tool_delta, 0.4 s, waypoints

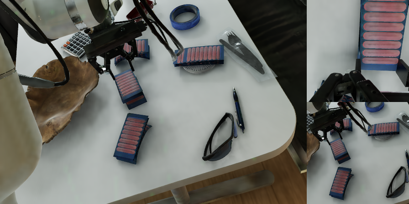R -270 676 630, 4 99 -14, -93 -2 -36, 56. Camera 717, -21 78 59, 97 25 0

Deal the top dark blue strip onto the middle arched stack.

R493497508502501503489
